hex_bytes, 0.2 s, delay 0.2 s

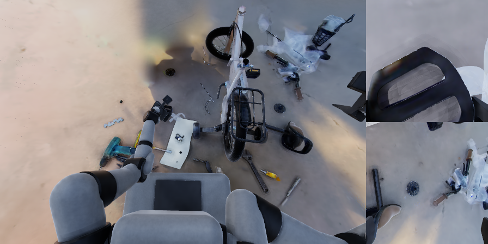R 498 401 289, -11 71 70, 44 -59 67, 89. L -125 886 504, 32 81 48, 72 12 -68, 80. Camera 933, -1 90 43, 100 1 0

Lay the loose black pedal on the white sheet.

80080080080080080002583A96F7DD79281D88B8FD
